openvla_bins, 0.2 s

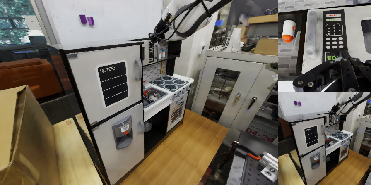R 78 -298 687, -39 30 87, -83 29 -47, 0. Camera 413, -4 -87 -49

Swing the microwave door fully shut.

126 127 130 128 127 127 1
